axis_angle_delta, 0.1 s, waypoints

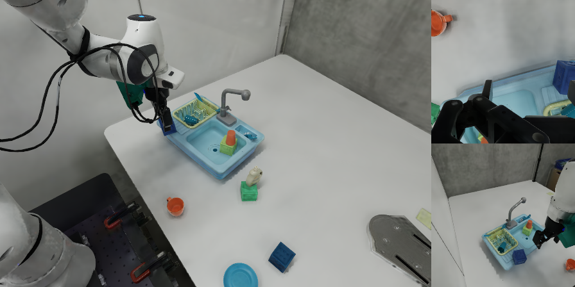R 426 237 243, -2 -1 -100, 17 98 -2, 87. Camera 191 -363 828, 41 53 -75, 79 -61 0

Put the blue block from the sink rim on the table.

position: 2.4 3.2 -2.0; rotation: -0.05 -0.23 -0.97 1.2
